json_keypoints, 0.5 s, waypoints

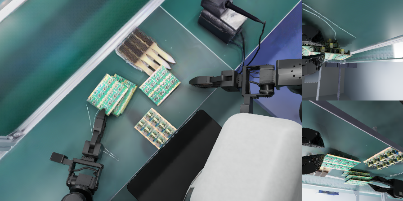R 275 -219 41, 66 52 -54, 43 33 84, 14. L 430 83 38, 54 -82 -19, 10 -16 98, 17. Camera 223 52 1030, 12 -12 -99, -71 -70 0
{"right": {"points": [196.5, -281.4, 106.1, 268.0, -224.1, 26.8, 282.5, -212.9, 55.2]}, "left": {"points": [365.4, 182.1, 60.7, 431.8, 80.6, 56.3, 428.1, 86.4, 20.2]}}

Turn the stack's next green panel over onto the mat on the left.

{"right": {"points": [196.6, -281.5, 106.2, 268.2, -224.1, 27.2, 282.4, -213.0, 55.0]}, "left": {"points": [366.4, 183.3, 76.9, 431.8, 82.6, 67.8, 430.2, 85.3, 48.1]}}
